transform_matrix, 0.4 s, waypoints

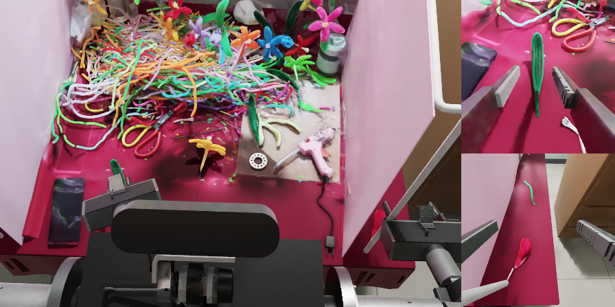R 315 -408 133, 78 -1 -62, 0 -100 2, 92. L 378 240 61, 67 27 -69, 38 -92 0, 40. Camera -122 -40 1166, 47 2 -88, 4 -100 0
right matrix: 0.623 -0.003 0.782 0.315 0.012 -1.000 -0.013 -0.408 0.782 0.018 -0.623 0.133; gripper: 0.092
left matrix: 0.642 0.381 0.665 0.378 0.264 -0.925 0.275 0.240 0.720 -0.001 -0.694 0.061; gripper: 0.040

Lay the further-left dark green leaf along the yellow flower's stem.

left matrix: 0.639 0.383 0.667 0.408 0.260 -0.924 0.281 0.250 0.724 -0.006 -0.690 0.018; gripper: 0.031
